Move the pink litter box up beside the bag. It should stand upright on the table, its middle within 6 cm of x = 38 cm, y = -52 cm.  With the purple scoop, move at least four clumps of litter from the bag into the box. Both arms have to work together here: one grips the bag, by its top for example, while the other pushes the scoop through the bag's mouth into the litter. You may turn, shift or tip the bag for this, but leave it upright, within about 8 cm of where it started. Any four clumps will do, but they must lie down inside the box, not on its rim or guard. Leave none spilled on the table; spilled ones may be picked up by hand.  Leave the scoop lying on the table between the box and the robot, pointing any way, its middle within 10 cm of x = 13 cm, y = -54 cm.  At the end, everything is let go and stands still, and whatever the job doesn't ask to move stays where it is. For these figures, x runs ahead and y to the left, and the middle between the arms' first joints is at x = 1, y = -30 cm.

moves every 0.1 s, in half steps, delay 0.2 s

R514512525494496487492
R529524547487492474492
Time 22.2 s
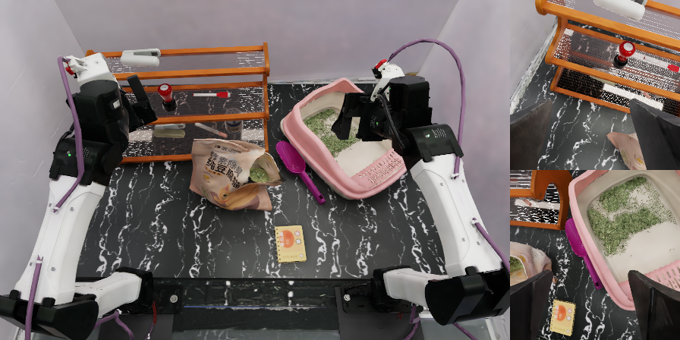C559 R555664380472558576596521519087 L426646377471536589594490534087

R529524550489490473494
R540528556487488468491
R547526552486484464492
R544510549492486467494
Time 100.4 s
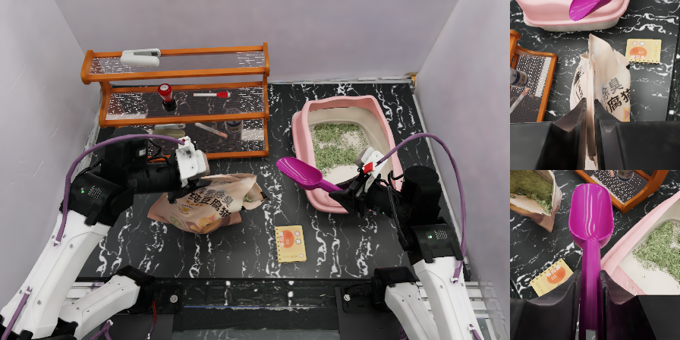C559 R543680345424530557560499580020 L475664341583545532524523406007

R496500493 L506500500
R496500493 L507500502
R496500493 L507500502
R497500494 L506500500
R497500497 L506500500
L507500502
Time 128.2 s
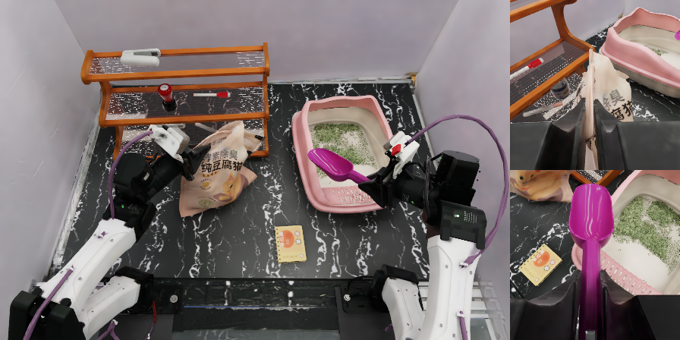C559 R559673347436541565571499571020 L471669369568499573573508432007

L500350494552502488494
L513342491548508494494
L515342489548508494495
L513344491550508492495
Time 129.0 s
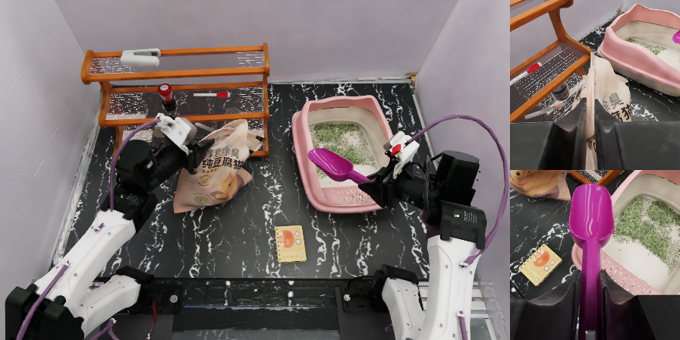C559 R559673347436541565571499571020 L474666371569505572572510431006

L512348486554512488495
L511354485553510487495
L509356486553510487495
L509354486554510486495
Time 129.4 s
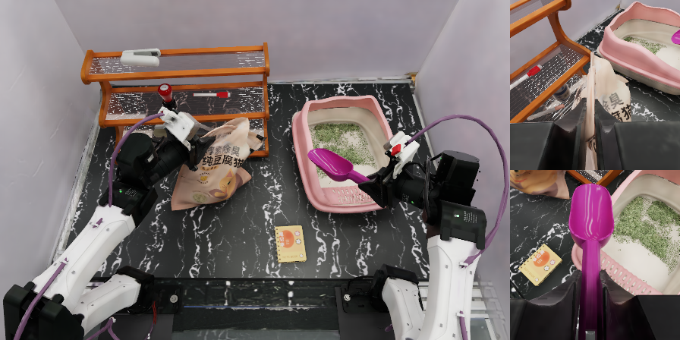C559 R559673347436541565571499571020 L475664371570507571570512430006

L510352488554510486495
L504364472550520492495
L496386457544530501495
L487420441536536510495
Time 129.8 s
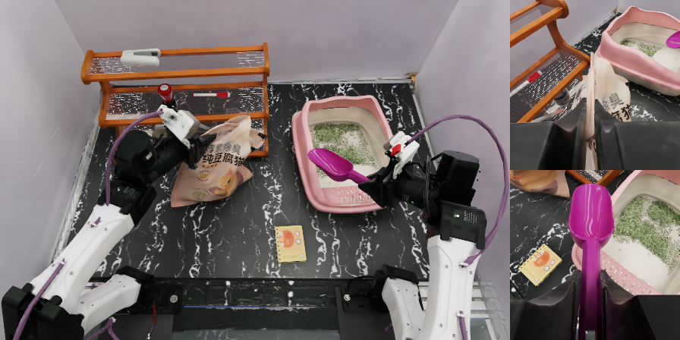C559 R559673347436541565571499571020 L476659370572505569568514428006

L478456434526538517495
L476488432519536524495
L481510431513538526495
L485520430513540526495
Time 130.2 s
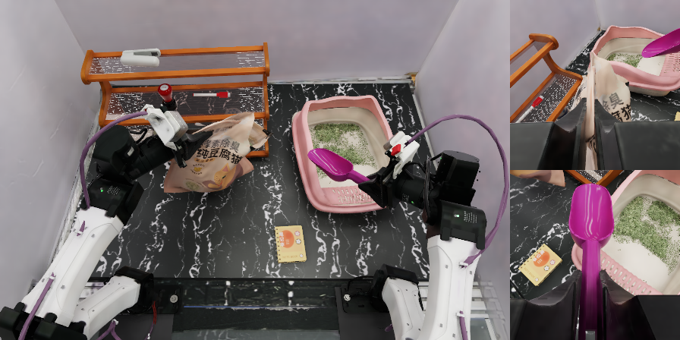C559 R559673347436541565571499571020 L474648361584501554552525419006

L488524427512542525495
L491522430516540521495
L490520433516538518495
L494516452518530514495
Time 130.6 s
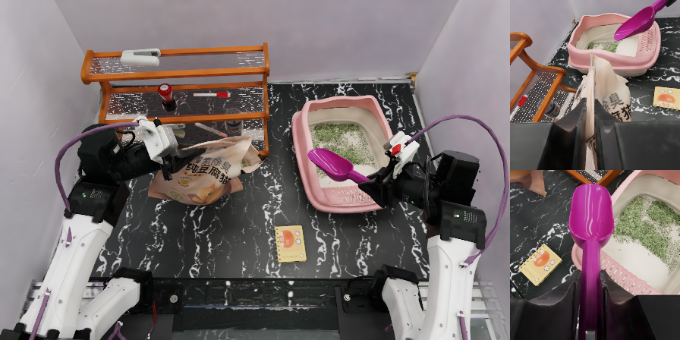C559 R559673347436541565571499571020 L472650352591509541537528411006

L494512467517522509495
R488498511503502500490 L497516484514516506495
R479494522506506503490 L496520496513512505495
R466492525510504505490 L497530500506508503495
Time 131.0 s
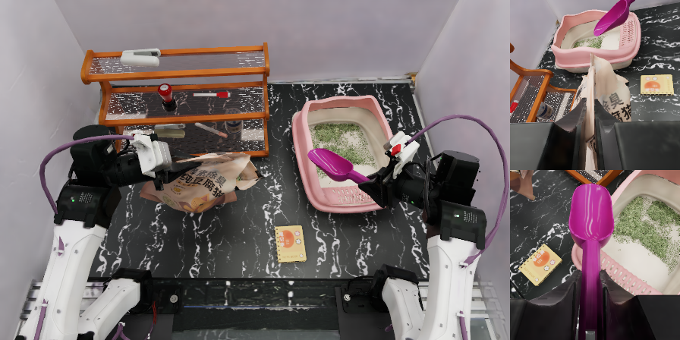C559 R559673347436541565571499570020 L471651345594513531526532409006

R459494524510504508490 L497538500500506503495
R460494518508504509490 L496548498494504503495
R457494512507502510490 L496562498487504504495
R474494510507504507490 L496562498490504504495
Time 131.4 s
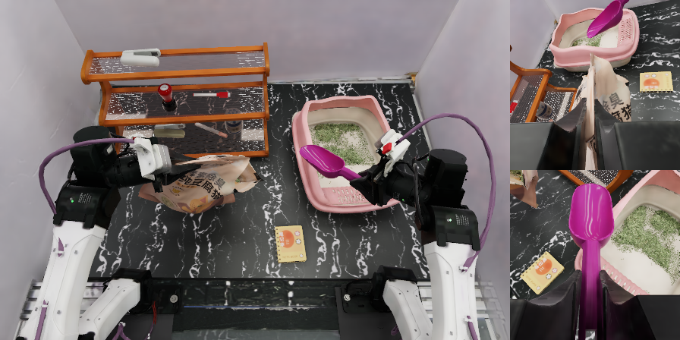C559 R554672349434538565569499572020 L471652344594514530525533409006

R490496509505504506490 L496572501484502503495
R501496510506506503490 L496580501481502503495
R502500509504506502490 L496578504483500505495
R503502506 L496580504480500505495
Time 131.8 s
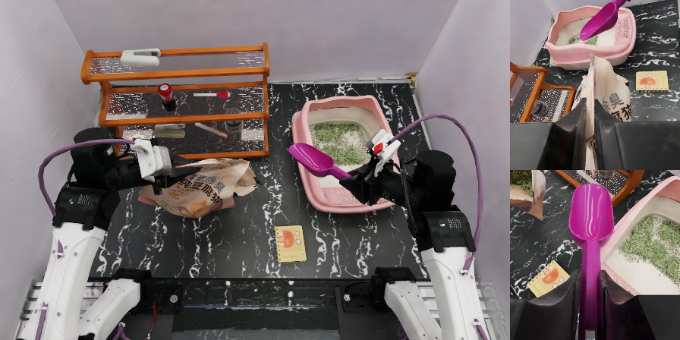C559 R549671349431534564568500573020 L471653343594515530524530408006

R503502506 L496578504480500505495
R503502503 L496580504480500505495
L494576503481502503495
L496578501483502505495
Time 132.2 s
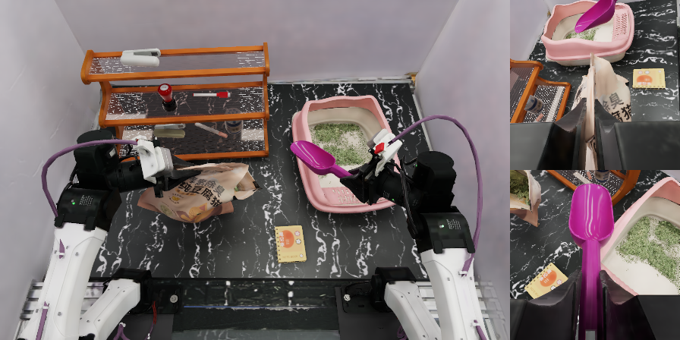C559 R549671350433533566570499571020 L471656343594517531525527407006

L496578501484502503495
L494580503486502502495
L494576503486502502495
L496566504487504501495
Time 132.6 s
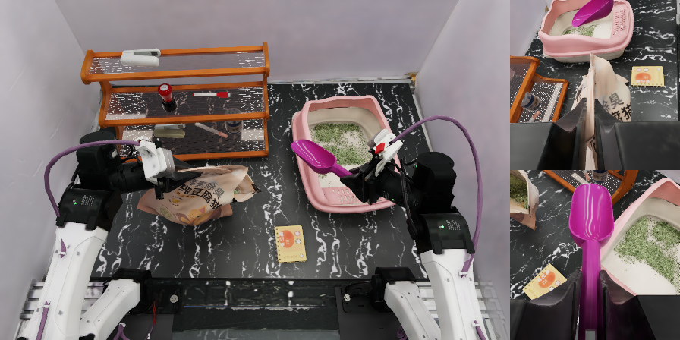C559 R549671350433533567571499571020 L470659343593519531525525407006

L498556504490504501495
L498554504490504501495
L497554503490504501495
L497554503490504501495
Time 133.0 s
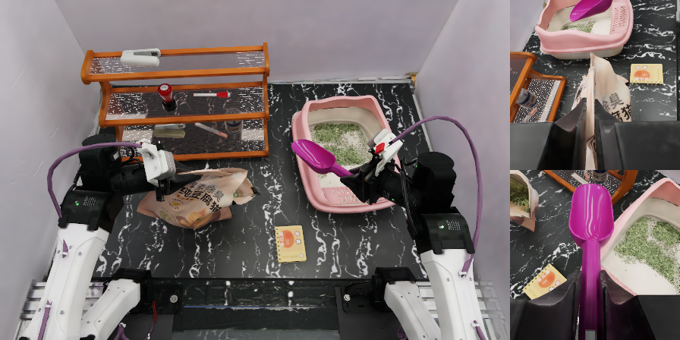C559 R549671350433533567571499571020 L470661343593520531526524406006

L499552501490504501495
L500540500492504500495
L501538499490504501495
L501536499487500501495
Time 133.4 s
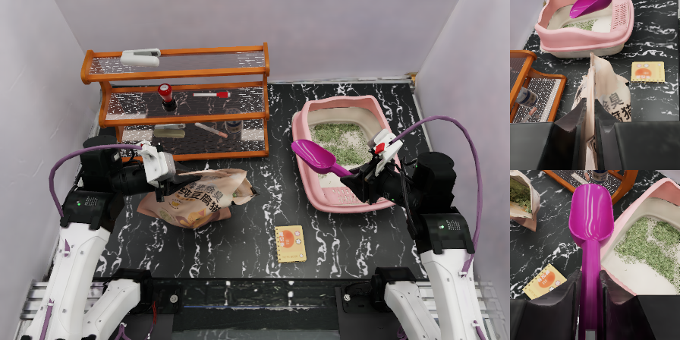C559 R549671350433533567571499571020 L470663344593519530525525407006

L499536499484498503495
L497536500483498502495
L497534500481496503495
L497534500481496503495
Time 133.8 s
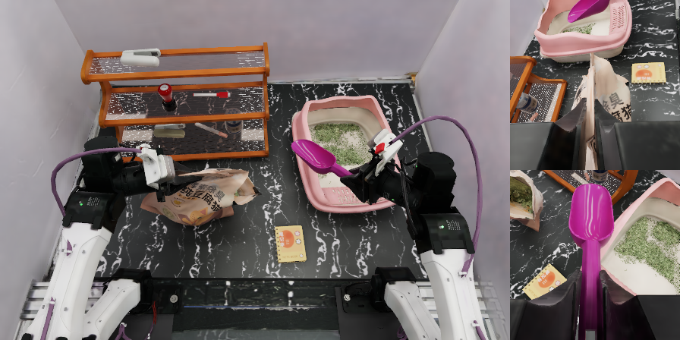C559 R549671350433533567571499571020 L470663343594517528523528407006

R488498487489490488490 L497532500483496505495
R477494472481482476490 L497530497484496503495
R472486460475474466490 L497528497484496503495
R474480456475472461490 L497528497486496502495
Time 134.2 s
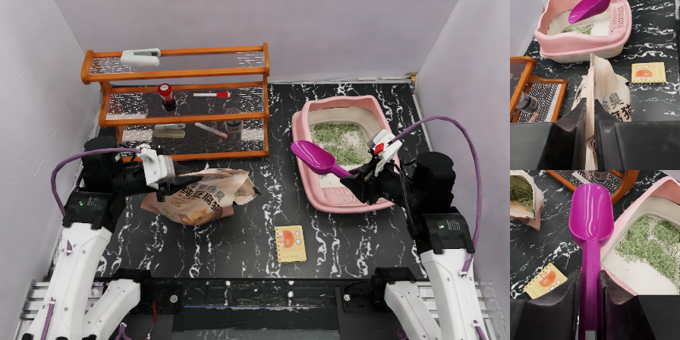C559 R548672349432535565569500572020 L470663343594517528523528407006

R485488451475474458490 L497528497486496502495
R488496446474472456490 L497526497486496502495
R494498443474472453490 L500526497486498505495
R497496443474472453490 L503526497487498506495
